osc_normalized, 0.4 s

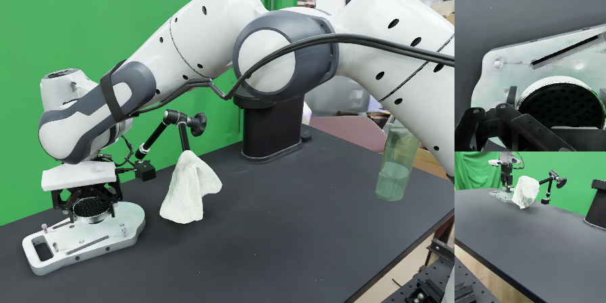R 663 352 69, 0 -2 -100, 37 93 -2, 81. Camera -80 487 596, 73 -51 -46, -57 -82 0

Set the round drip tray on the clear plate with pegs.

[-0.001, -0.002, -0.064, 0.006, 0.005, -0.007, 0.00]
